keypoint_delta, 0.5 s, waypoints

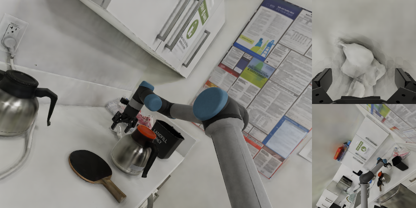R 21 400 1026, 0 100 0, 78 0 63, 85. Camera 430, 11 16 98, 84 -55 0

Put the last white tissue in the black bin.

R499512501530499525468499475
